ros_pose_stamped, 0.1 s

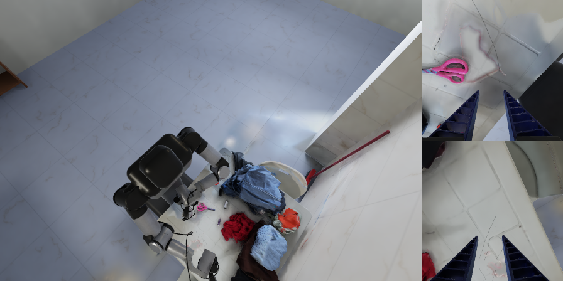R 492 -220 86, 16 -8 -98, -47 -88 -1, 41. L 145 -8 77, -1 -1 -100, -86 -50 1, 40. Camera 440 -126 1597, -29 35 -89, 77 64 0
right_pose: {position: {x: 0.4921, y: -0.2198, z: 0.0864}, orientation: {x: 0.966, y: -0.242, z: 0.086, w: 0.018}}
right_gripper: {position: 0.0406}
left_pose: {position: {x: 0.1450, y: -0.0078, z: 0.0772}, orientation: {x: 0.867, y: -0.498, z: -0.001, w: 0.004}}
left_gripper: {position: 0.0404}

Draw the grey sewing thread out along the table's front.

right_pose: {position: {x: 0.4903, y: -0.2208, z: 0.0723}, orientation: {x: 0.967, y: -0.241, z: 0.084, w: 0.022}}
right_gripper: {position: 0.0402}
left_pose: {position: {x: 0.1394, y: -0.0093, z: 0.0632}, orientation: {x: 0.867, y: -0.498, z: -0.004, w: 0.001}}
left_gripper: {position: 0.0398}
